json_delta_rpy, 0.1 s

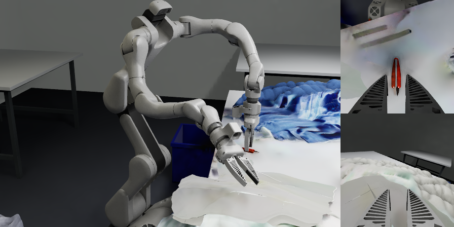R 755 -564 201, 77 -52 -37, -50 -85 16, 44. L 518 56 28, 0 0 -100, -7 100 0, 47. Base. Camera 1159 -1714 878, -50 80 -34, 85 53 0

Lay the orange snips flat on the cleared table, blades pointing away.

{"right": {"grip": 0.39}, "left": {"position": {"x": 0.1, "y": -0.1, "z": 5.9}, "grip": 0.40}}
